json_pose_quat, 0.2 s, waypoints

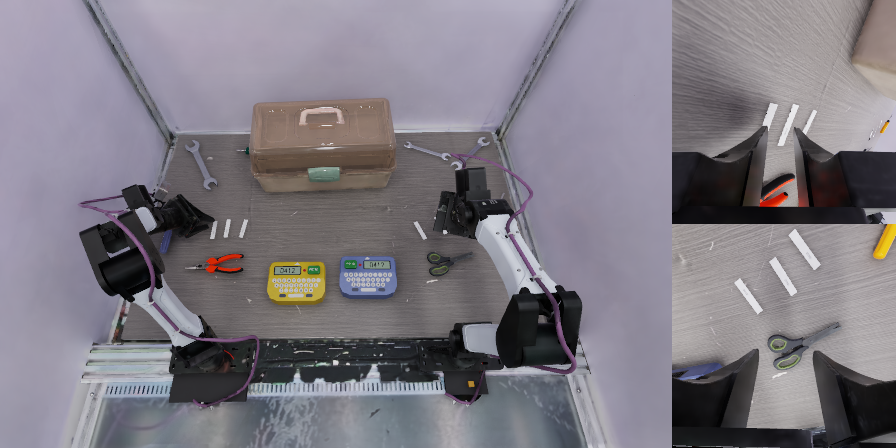R 296 -306 127, 51 -11 -85, -23 -97 -1, 59. L 379 378 39, 61 -40 -69, 33 -66 67, 28. Camera -171 -9 972, 50 1 -87, -1 -100 -1
{"right": {"position": [0.296, -0.306, 0.127], "rotation": [0.024, 0.956, -0.111, 0.270], "gripper": 0.059}, "left": {"position": [0.379, 0.378, 0.039], "rotation": [0.305, 0.876, 0.276, 0.251], "gripper": 0.028}}

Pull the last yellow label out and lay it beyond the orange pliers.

{"right": {"position": [0.308, -0.313, 0.134], "rotation": [0.031, 0.954, -0.076, 0.289], "gripper": 0.060}, "left": {"position": [0.352, 0.363, 0.075], "rotation": [0.225, 0.910, 0.229, 0.263], "gripper": 0.037}}
